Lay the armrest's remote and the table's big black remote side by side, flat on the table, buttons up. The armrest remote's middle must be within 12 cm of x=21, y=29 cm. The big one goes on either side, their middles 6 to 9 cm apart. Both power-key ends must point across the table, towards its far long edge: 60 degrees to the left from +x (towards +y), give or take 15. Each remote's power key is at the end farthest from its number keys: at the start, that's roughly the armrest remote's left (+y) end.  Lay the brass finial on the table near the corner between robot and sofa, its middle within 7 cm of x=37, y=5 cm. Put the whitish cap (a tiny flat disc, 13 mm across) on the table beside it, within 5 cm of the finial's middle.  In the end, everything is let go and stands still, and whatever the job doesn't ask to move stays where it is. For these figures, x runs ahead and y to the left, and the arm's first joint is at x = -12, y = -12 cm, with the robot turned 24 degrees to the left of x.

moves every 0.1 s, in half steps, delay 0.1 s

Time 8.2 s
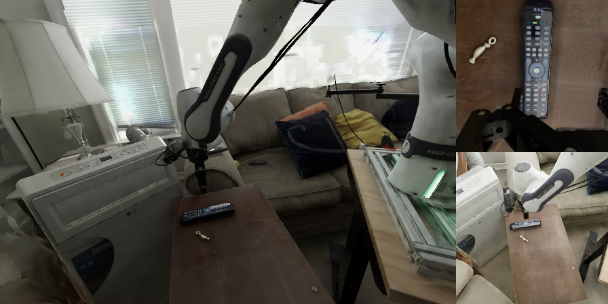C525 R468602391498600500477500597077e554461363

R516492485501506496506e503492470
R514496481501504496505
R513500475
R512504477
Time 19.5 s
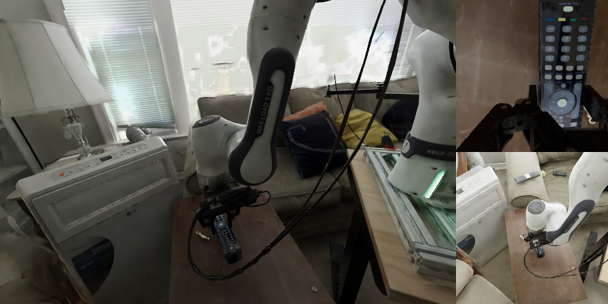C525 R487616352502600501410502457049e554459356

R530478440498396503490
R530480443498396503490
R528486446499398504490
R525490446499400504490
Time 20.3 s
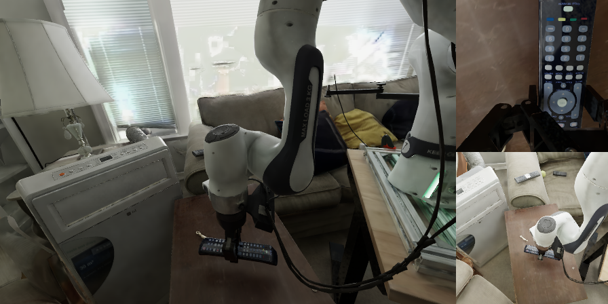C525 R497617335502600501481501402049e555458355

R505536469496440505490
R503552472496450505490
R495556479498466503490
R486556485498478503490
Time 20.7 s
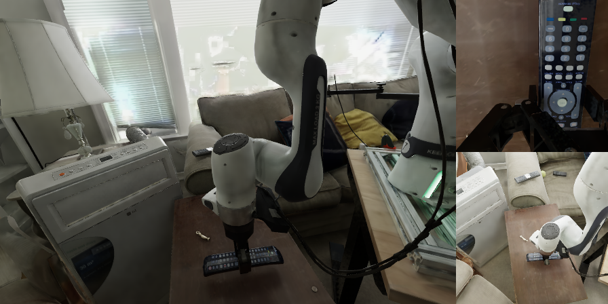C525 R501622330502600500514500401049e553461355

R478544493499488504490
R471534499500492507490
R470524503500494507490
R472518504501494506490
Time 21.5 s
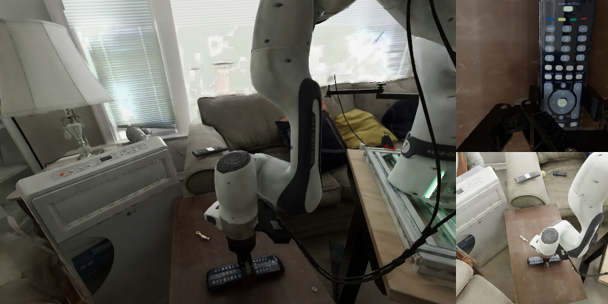C525 R501630328502600500520499402049e550468354

R479500502501496506490
R479500502501496506490
R482500501
R487502500
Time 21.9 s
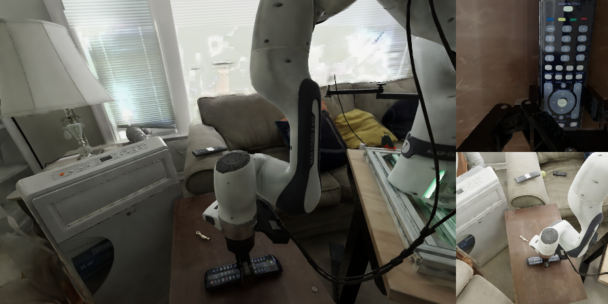C525 R500630328501600500521500402049e550468354

R493502500
hold
hold
hold
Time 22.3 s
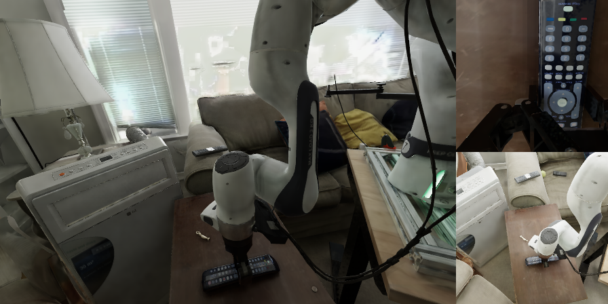C525 R498631329500600500523500403049e549469354

hold
hold
hold
hold
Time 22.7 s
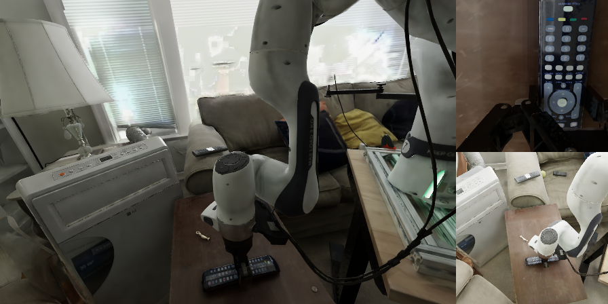C525 R498631328500600500522500402049e549469354

hold
R502498501500500500514
R502498501500500500513
R502498501500500500513
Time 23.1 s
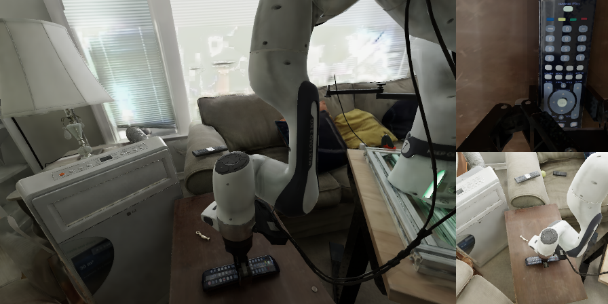C525 R498631328500600500522500402052e549469354

R502498501500500500507
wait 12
R503484500
R502468501
R495438506
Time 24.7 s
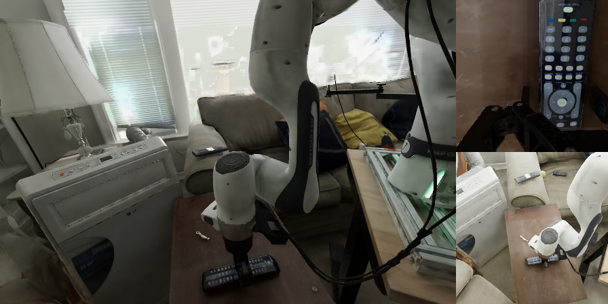C525 R498630328500600500522500402062e550468354

R492412511
R469398539500524497500
R449392569499546494500
R425414598499570494500
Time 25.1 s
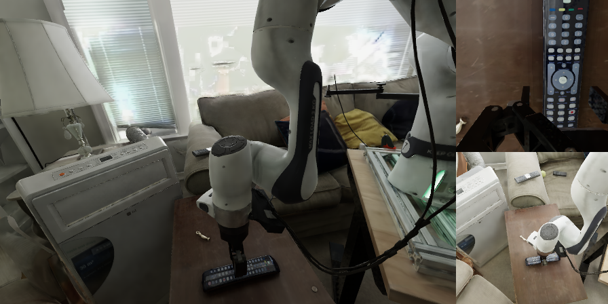C525 R494620331498600501517501401062e553462356

R409442612496584495500
R399482612496590495500
R394514606494594495500
R402546585494582495478
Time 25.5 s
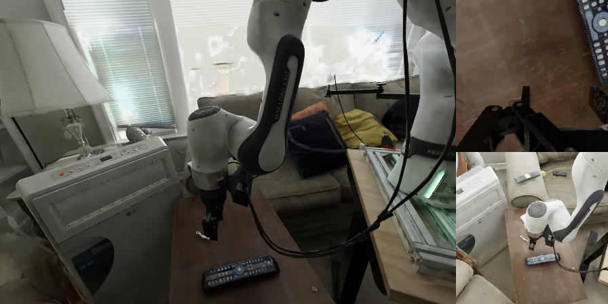C525 R482609350498600502477502403062e556457363

R413574567494572495478
R435584541494550495481
R452586521494532495490
R466566505494518495500
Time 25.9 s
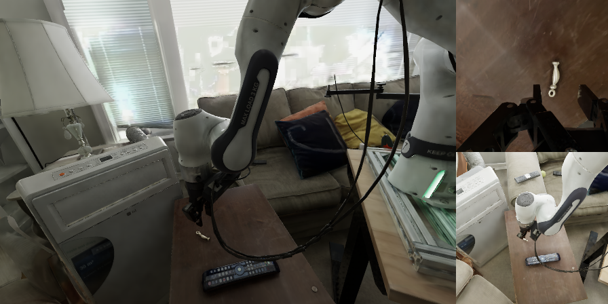C525 R471614362498600503447501415040e553464366

R478544496494512495500
R483528492495508496500
R489518492495506496500
R493514492495504496500
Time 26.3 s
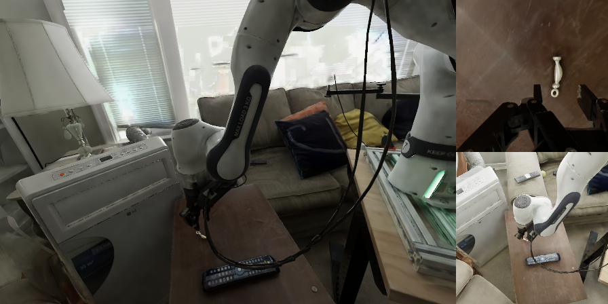C525 R469619363498600502443501418040e550470366

R496514492496504495500
R496514492496502495500
R497512490
R496510492
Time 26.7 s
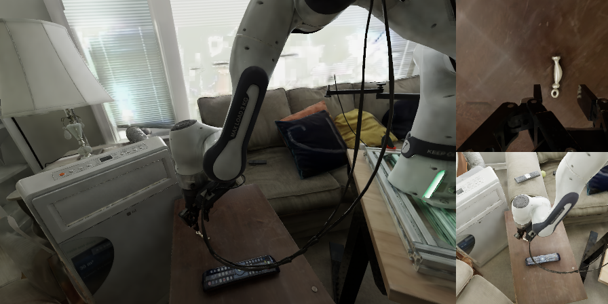C525 R468620363500600501441501419040e550471366

R498504496
hold
hold
R502496501
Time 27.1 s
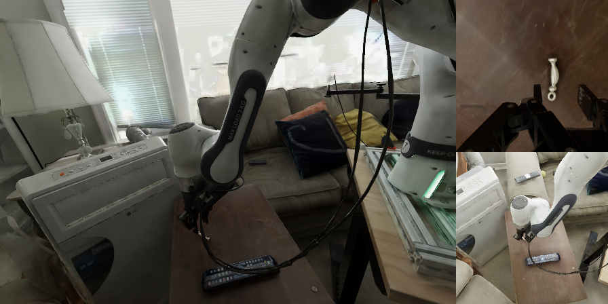C525 R468621362500600500441501419040e549473366

R503496500
R504496501
R504496501
R504496501
R504496501
R504496501
R504496501
R504496501
R504496501
R504498501
R503498500
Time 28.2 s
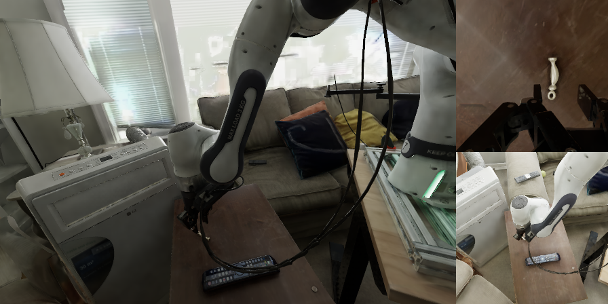C525 R467621362500600500442500419040e549473366

R503496500
hold
hold
hold
hold
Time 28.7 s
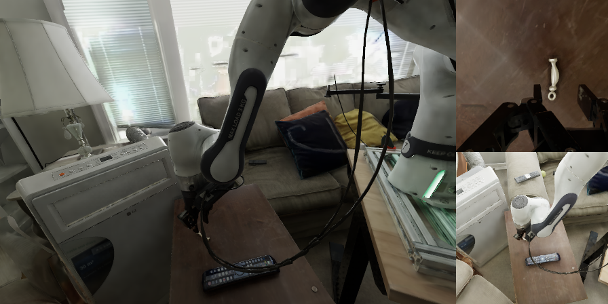C525 R468621362500600500442500419040e549472366

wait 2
R497508500
R497514500
R496516499
R496522499
R494528498
R492530497
R490534497
R487536498
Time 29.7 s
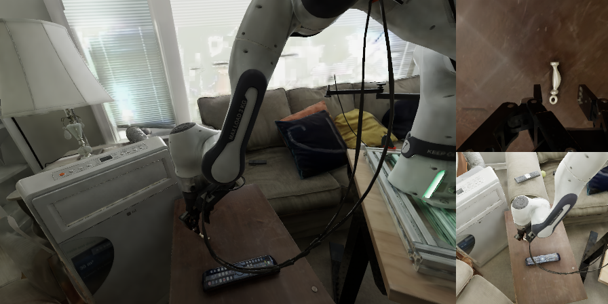C525 R469622361501600500442501419040e549473366

R483534500
R480536500
R477538501
R476536499
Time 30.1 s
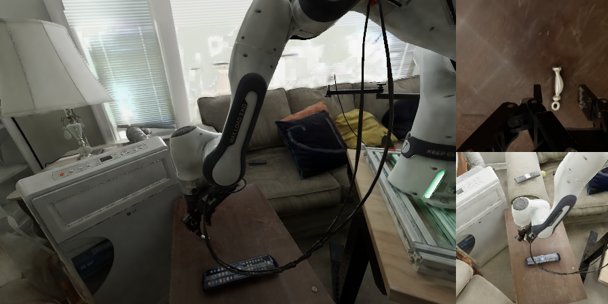C525 R470624361502600500442501419040e548474366

R476538499
R476538499
R476538499
R476538499501500506500
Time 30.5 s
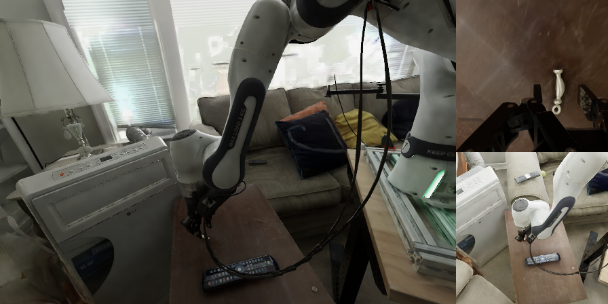C525 R470626361503600499441501419040e548476367

R476538499501500506500
R476536499502500507500
R477532501502500507500
R477530501502500507500
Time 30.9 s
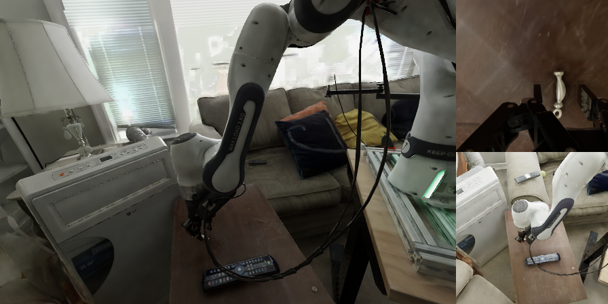C525 R470629361503600499441501419040e547478367

R477528501502500507500
R477528501502498507500
R477528501504498505500
R479530502
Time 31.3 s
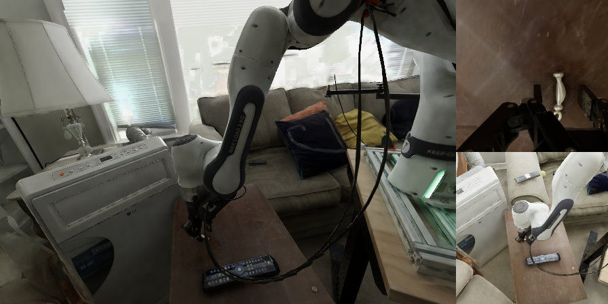C525 R470630361502600499441500419040e547479367

R478530503
R478530503504498505500
R478530503504498505500
R478530503504498505500
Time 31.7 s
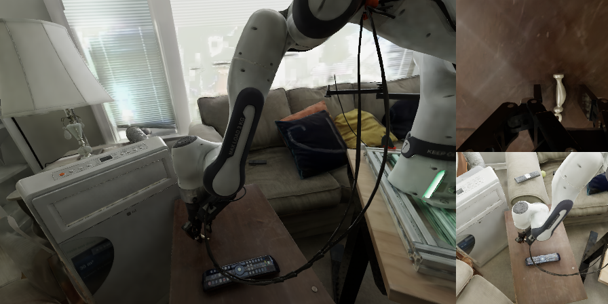C525 R469631361502600499441500419040e547481367

R479528502504498505500
R480528503504498505500
R480528503504498505500
R480530503504498505500
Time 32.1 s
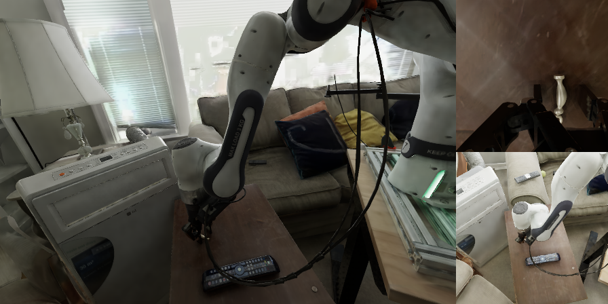C525 R469632361503600499441500419040e546481367

R478530503504498505500
R500500500500500500500
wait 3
R500500500500500500460
R500498500500500500460
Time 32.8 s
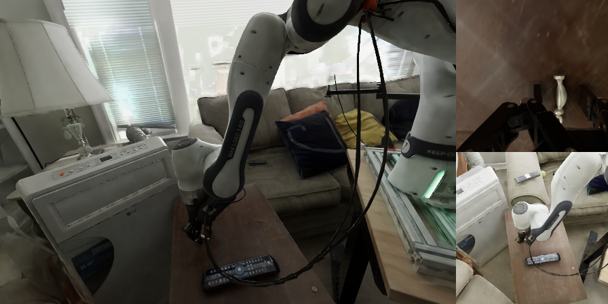C525 R469632361503600499441500419039e546482367

R502498501500500500462
R502500501500500500472
R503502502500500500481
R502502501500500500490
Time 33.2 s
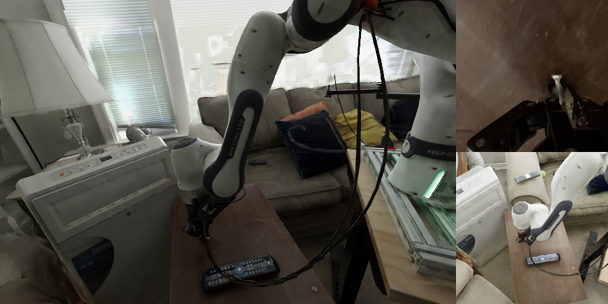C525 R469632361502600498441500419010e546481367

R502502501500500500490
R502502501500500500490
R502488501
R502472501
R507442508500498500490
R510412513500494500490
R538398543500480500490
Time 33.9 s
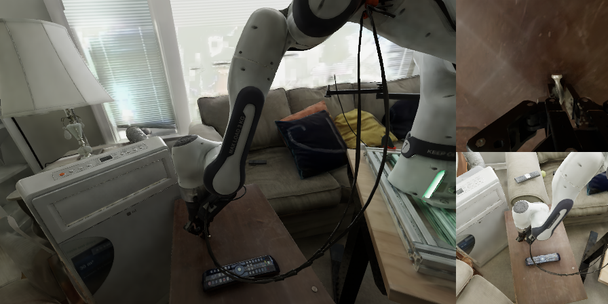C525 R470630361502600499441500419010e547480367

R566396569500468500490
R596420599500456500490
R616444616502450501490
R619466621502446504490
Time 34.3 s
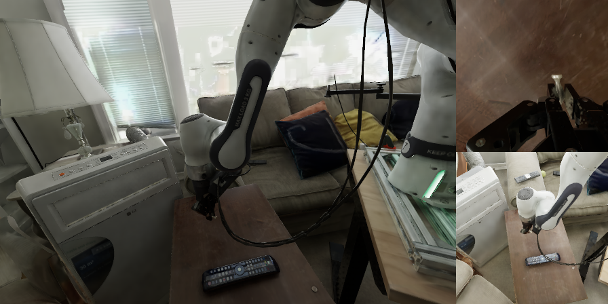C525 R478617372504600499454501411010e553466373

R618482620500444507490
R608488610500444507490
R600490604498446509490
R584496595498450509490
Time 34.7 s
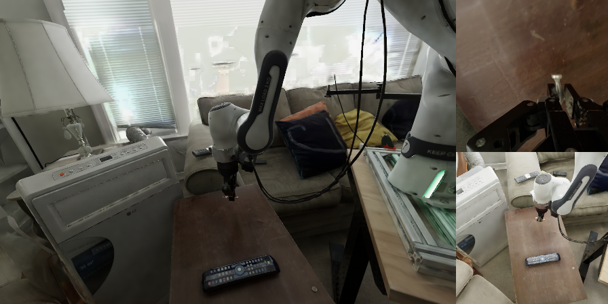C525 R495616390504600500476501403010e561459384

R573502586500452510490
R555518573501458508490e529506549
R542534561501464508490
R522548544501472508490
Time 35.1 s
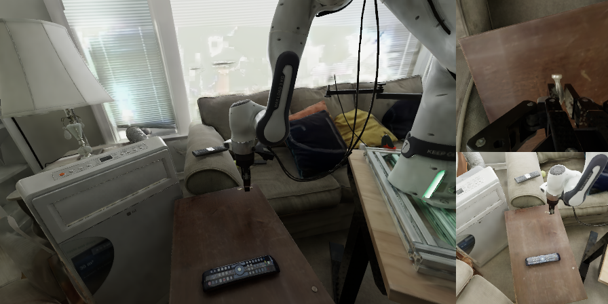C525 R511617405503600499499499400010e569457394

R506562532501480508490
R490568520501486508490
R480568513502492507490
R470556513502494507490
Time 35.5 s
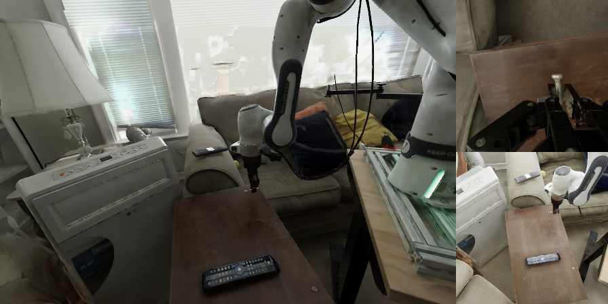C525 R518623409503600499510498401010e570460398

R466546515504496505490
R465536517505496506490
R465530517505496506490
R468524516505496506490
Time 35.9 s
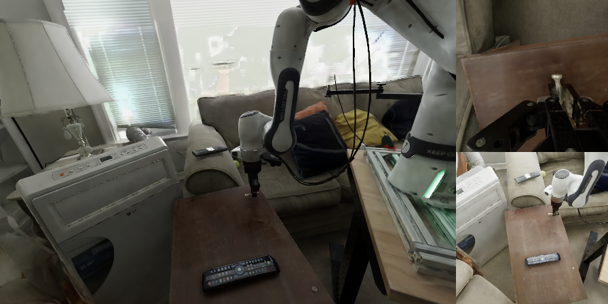C525 R518628409503600497510497401010e568465400

R469520515505496506490
R470518513505496506490
R470516513505496506490
R470514513505496506490
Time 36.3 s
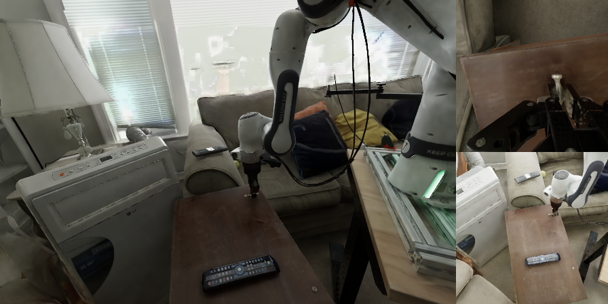C525 R518630409503600498511497401010e567466400

R472514514505496506490
R477514511504498505490
R485512506
R490508503
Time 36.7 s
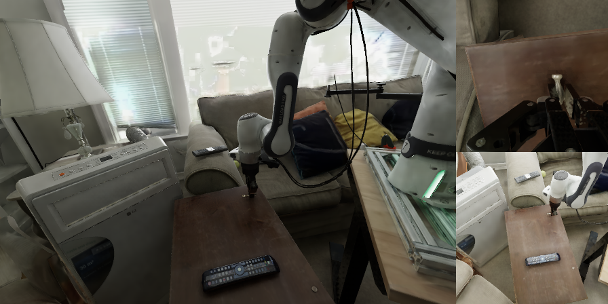C525 R515631411501600499513499401010e566467400

R497502500
hold
hold
hold
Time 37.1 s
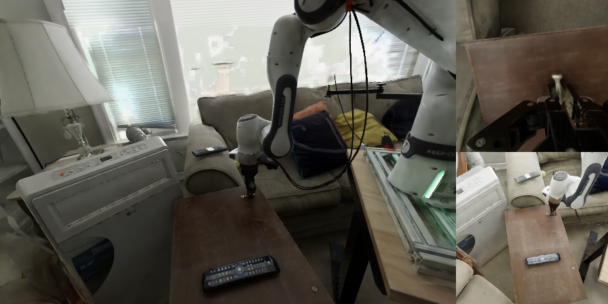C525 R514632411500600500513500401010e565469400

hold
hold
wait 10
R501498498500500500514
R501498498500500500511
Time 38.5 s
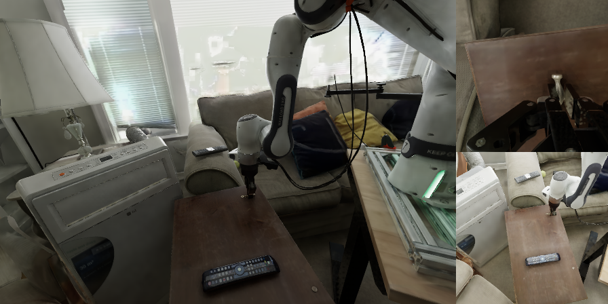C525 R514632411500600500512500401010e565469400

R503498500500500500511
hold
R498496503
R498496503
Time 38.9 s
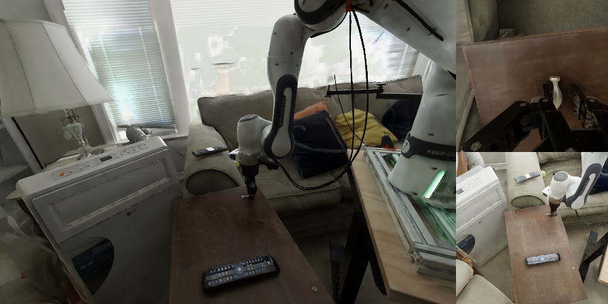C525 R514632411500600499512499401021e565469400

R498496503
R498496503
R498496503
R498498503
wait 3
